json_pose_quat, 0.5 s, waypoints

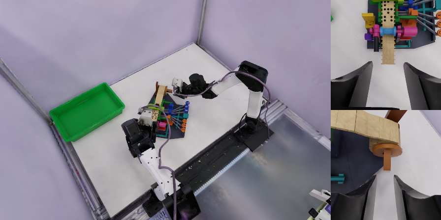R 433 -102 74, 78 47 -41, 61 -68 39, 30. L 262 204 174, 56 -61 -56, -73 -68 1, 59. Camera -167 411 1055, 45 -33 -83, -60 -80 0
{"right": {"position": [0.433, -0.102, 0.074], "rotation": [0.025, -0.741, -0.396, -0.541], "gripper": 0.030}, "left": {"position": [0.262, 0.204, 0.174], "rotation": [0.190, 0.811, -0.351, 0.427], "gripper": 0.059}}

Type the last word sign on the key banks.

{"right": {"position": [0.455, -0.090, 0.067], "rotation": [0.020, -0.738, -0.397, -0.545], "gripper": 0.028}, "left": {"gripper": 0.060}}
